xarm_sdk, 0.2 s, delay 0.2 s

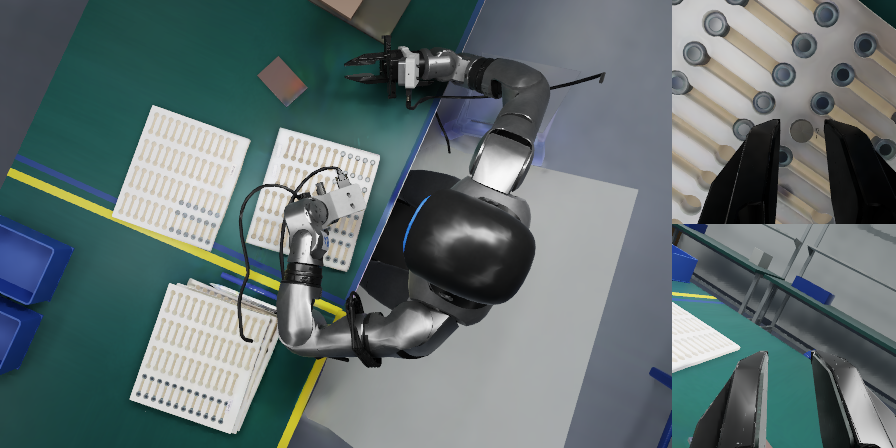R 270 -221 158, 83 53 19, 40 -79 46, 17. L 199 11 42, -25 -23 -94, -68 73 1, 18. Camera 175 62 1099, 1 -3 -100, -91 -41 0
right.set_servo_cartesian([270.1, -221.1, 158.4, 67.1, -60.2, 142.7])
right.set_gripper_position(178)
left.set_servo_cartesian([199.2, 10.7, 41.5, 179.6, -20.0, -136.7])
left.set_gripper_position(182)

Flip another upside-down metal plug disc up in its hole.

right.set_servo_cartesian([270.1, -221.2, 158.6, 67.2, -60.2, 142.6])
right.set_gripper_position(191)
left.set_servo_cartesian([201.8, 12.2, 41.6, 180.1, -19.8, -136.5])
left.set_gripper_position(186)
